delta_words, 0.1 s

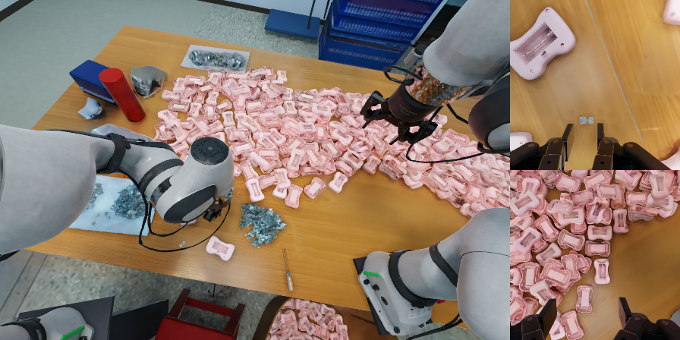R 348 380 327, 17 97 20, 76 0 -65, 71. L -56 666 208, -1 100 0, 48 0 88, 30. Camera 710, 8 88 48, 100 -9 0

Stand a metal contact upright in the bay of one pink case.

R right 0 tipaway 0 open 1 L left 2 down 1 tipaway 0 close 1
